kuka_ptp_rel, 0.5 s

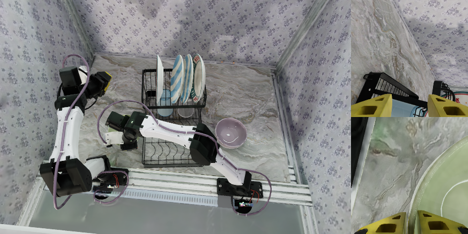R joints 75 135 125 -60 -7 -31, 119 221 94, -3 36 -93, 96 28 7, 7. L joints 15 61 56 -28 33 -53, 335 305 270, 83 -33 -46, 29 -44 85, 27. Camera -195 -22 947, 49 3 -87, 9 -100 1

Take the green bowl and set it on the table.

R: PTP_REL {A1 0.14, A2 0.18, A3 0.39, A4 -0.47, A5 0.32, A6 0.38}
R: GRIP(0.0)
L: PTP_REL {A1 1.70, A2 0.51, A3 -2.70, A4 4.54, A5 0.11, A6 0.52}
L: GRIP(28.0)
